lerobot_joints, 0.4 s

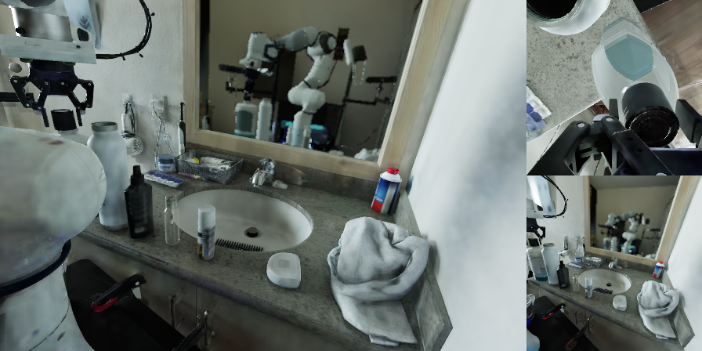R joints 32 -34 21 -146 15 119 -24, 224 336 237, 5 10 -99, -92 40 -1, 57. Camera -43 -355 389, 81 46 -38, 53 -85 10
{"j1.pos": 31.9, "j2.pos": -34.0, "j3.pos": 21.5, "j4.pos": -146.0, "j5.pos": 15.0, "j6.pos": 119.1, "j7.pos": -23.7, "grip.pos": 65}

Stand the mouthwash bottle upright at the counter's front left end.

{"j1.pos": 30.0, "j2.pos": -34.2, "j3.pos": 19.3, "j4.pos": -135.7, "j5.pos": 13.2, "j6.pos": 108.7, "j7.pos": -24.5, "grip.pos": 82}
